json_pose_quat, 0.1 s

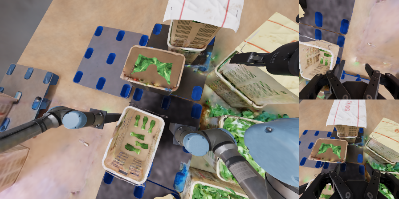R 377 -437 967, 50 2 -86, 0 -100 -2, 88. L -608 545 677, 20 -7 -98, -13 99 -9, 88. Camera 130 -143 1295, 15 11 -98, 17 -98 -8
{"right": {"position": [0.377, -0.437, 0.967], "rotation": [0.009, -0.965, 0.001, -0.260], "gripper": 0.088}, "left": {"position": [-0.608, 0.545, 0.677], "rotation": [0.100, -0.067, 0.992, -0.040], "gripper": 0.088}}

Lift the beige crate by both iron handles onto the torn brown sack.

{"left": {"position": [-0.656, 0.431, 0.608], "rotation": [0.109, -0.226, 0.966, -0.070]}}
